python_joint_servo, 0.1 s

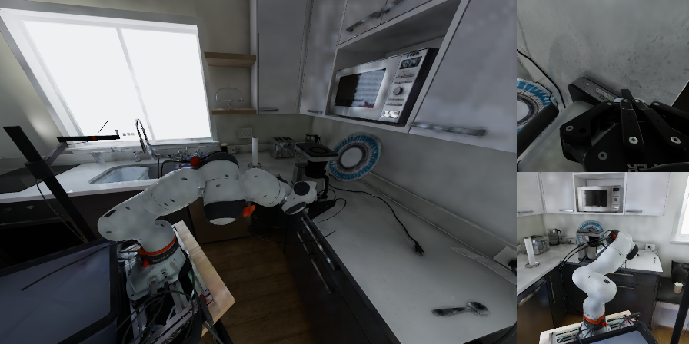R joints -62 58 44 -96 -21 177 -90, 763 -295 30, 70 7 -71, -65 47 -60, 0. Camera 14 -583 619, 61 65 -45, 73 -69 0
arm.servo_j([-1.086, 1.007, 0.770, -1.672, -0.366, 3.093, -1.564])
arm.gripper.move(0.000)

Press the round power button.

arm.servo_j([-1.090, 0.992, 0.769, -1.690, -0.360, 3.093, -1.556])
